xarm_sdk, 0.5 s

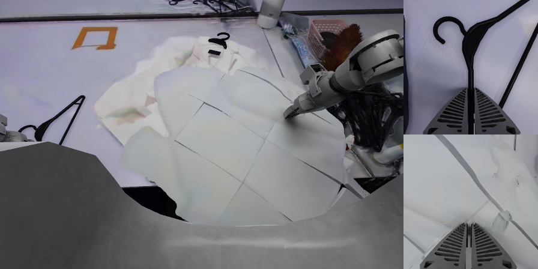R 288 -317 123, 28 5 -96, 20 -98 1, 7. L 173 730 21, 16 14 -98, 45 -89 -6, 11. Base. Head 0 60. Camera -111 26 653, 51 1 -86, 0 -100 -1
right.set_servo_cartesian([287.7, -317.0, 122.9, 179.7, -16.5, 11.8])
right.set_gripper_position(52)
left.set_servo_cartesian([173.3, 730.2, 20.9, -176.7, -11.9, 26.2])
left.set_gripper_position(79)
base.move(0.0, 0.0, 0.0)
head.move(0.0, 59.5)

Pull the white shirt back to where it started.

right.set_servo_cartesian([286.8, -317.5, 124.7, 179.8, -16.2, 11.9])
left.set_servo_cartesian([173.1, 730.2, 20.9, -176.7, -11.9, 26.2])
left.set_gripper_position(0)
